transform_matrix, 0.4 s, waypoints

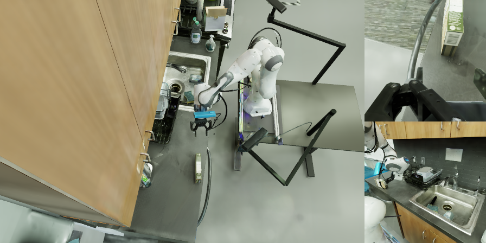R 404 351 256, -8 74 -67, 99 15 5, 70. Camera 508 1063 1856, 1 -45 -89, -100 -4 1
matrix: -0.135 0.988 -0.078 0.404 0.656 0.148 0.740 0.351 0.743 0.049 -0.668 0.256; gripper: 0.070

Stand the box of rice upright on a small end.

matrix: -0.024 0.999 -0.044 0.414 0.495 0.050 0.868 0.431 0.869 -0.001 -0.495 0.241
